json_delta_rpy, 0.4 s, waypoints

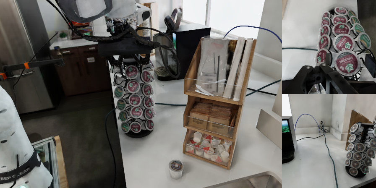R 418 19 331, 18 32 -93, -87 49 0, 63. Camera 200 -547 572, 34 80 -48, 89 -44 -9

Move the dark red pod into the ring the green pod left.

{"arm": {"position": {"x": 0.8, "y": 10.7, "z": -10.0}, "rotation": {"roll": -0.2, "pitch": 0.3, "yaw": -1.3}}}
